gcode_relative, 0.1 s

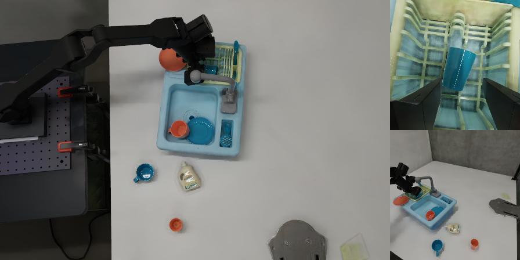R 578 137 115, 44 -7 -90, -7 -100 5, 42. Camera 519 -348 1207, 1 24 -97, 100 -8 -1

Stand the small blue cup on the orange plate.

G91 G1 X-0.6 Y-0.3 Z0.4 A-0.3 B0.1 C0.4 S41.8
